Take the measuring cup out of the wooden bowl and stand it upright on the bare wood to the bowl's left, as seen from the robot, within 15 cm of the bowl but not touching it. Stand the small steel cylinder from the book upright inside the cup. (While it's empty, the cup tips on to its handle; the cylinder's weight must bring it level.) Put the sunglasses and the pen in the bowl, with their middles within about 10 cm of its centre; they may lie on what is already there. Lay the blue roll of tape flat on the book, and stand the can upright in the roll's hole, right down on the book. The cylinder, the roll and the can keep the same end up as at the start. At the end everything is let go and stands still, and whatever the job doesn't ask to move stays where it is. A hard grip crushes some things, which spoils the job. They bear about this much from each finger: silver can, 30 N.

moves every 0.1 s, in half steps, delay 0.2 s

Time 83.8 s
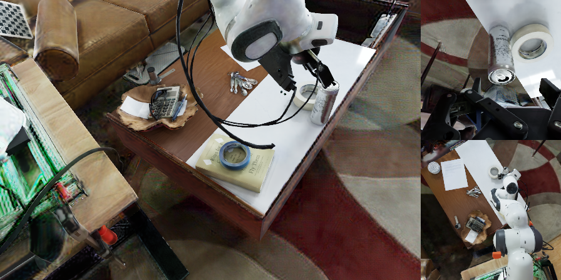C552 R565630401548586517466501594086e455504365

R515520501503504497500
R513516500
R512510502
R509502503
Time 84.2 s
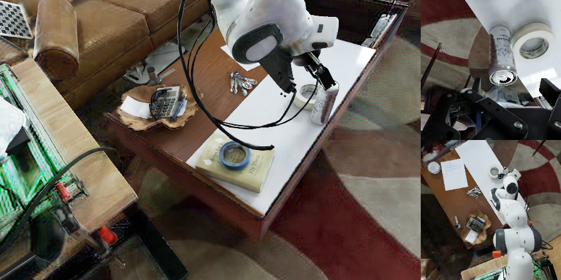C552 R566632401549586517468500595086e455507365

R506498502
R502494501
R500494500
R498496499
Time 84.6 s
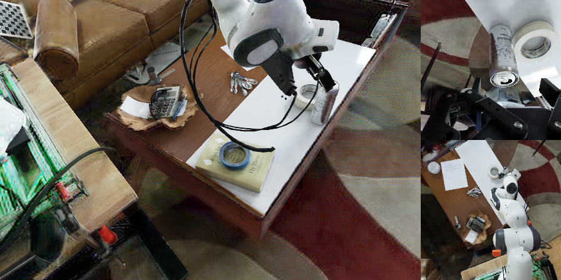C552 R567633401550585517469499595086e455509365

R496498499
R496498499
R496498499
R494498498
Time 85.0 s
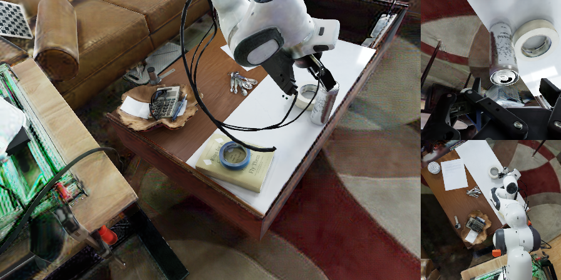C552 R567633401550585517468500595086e455509365

R494500498
R494500498
R494500498
R494500498
R496498499
R498498499
R498496499
